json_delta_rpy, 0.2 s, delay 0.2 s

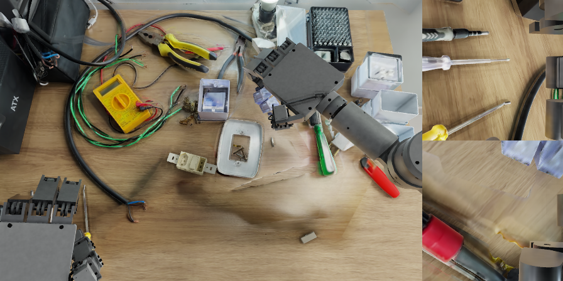R 595 -191 51, 13 0 -99, -97 -22 -13, 48, tips -58 -62 139, -74 -124 140, -44 -131 133, -5 -90 65. L 330 179 108, 21 13 -97, 90 36 24, 28, tips -57 89 122, -59 121 117, -36 146 125, -11 105 32. Camera 294 -68 619, 33 2 -94, 1 -100 -2

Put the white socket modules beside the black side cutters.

{"right": {"position": {"x": -0.2, "y": -1.1, "z": -5.7}, "rotation": {"roll": -0.1, "pitch": -0.1, "yaw": -0.1}, "grip": 0.38}}
